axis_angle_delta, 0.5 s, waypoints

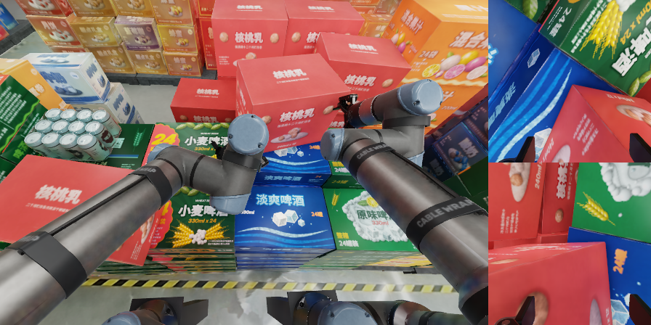R 597 -382 1176, 59 7 -80, -80 -8 -60, 88. L 495 -63 1154, 54 -10 -83, 72 57 40, 87. Camera 90 -10 1671, 56 -4 -83, -4 -100 2

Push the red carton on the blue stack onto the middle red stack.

right position: 0.0 0.0 0.0
left position: -1.1 -3.5 -4.9; rotation: 0.60 -0.22 -0.77 27.4; gripper: 8.7
